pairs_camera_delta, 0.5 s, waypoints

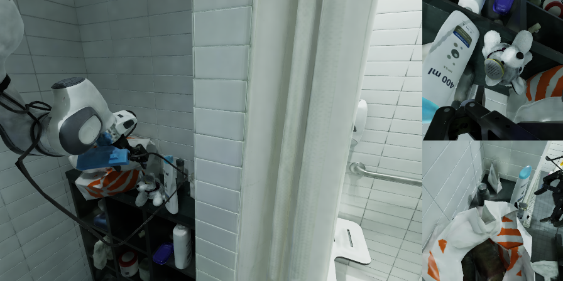R -268 98 697, 14 67 72, -99 12 8, 84. Camera 502, 1 -94 -33

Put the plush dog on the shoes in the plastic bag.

position x=+12 y=+13 z=+28 rotation rx=+2.3 ry=-0.8 rz=-1.7
